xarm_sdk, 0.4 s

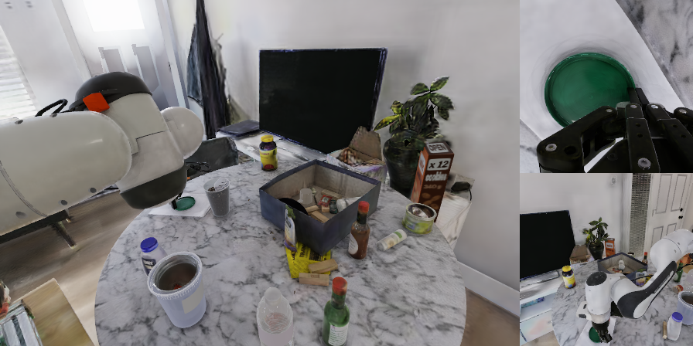R 540 380 21, 0 0 -100, -99 15 0, 3. Camera 170 -426 572, 65 60 -48, 64 -76 -8
arm.set_servo_cartesian([540.2, 380.2, 20.6, -179.8, 0.1, -98.6])
arm.set_gripper_position(29)

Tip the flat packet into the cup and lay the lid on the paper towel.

arm.set_servo_cartesian([538.5, 377.2, 22.1, -179.8, -0.2, -98.5])
arm.set_gripper_position(0)
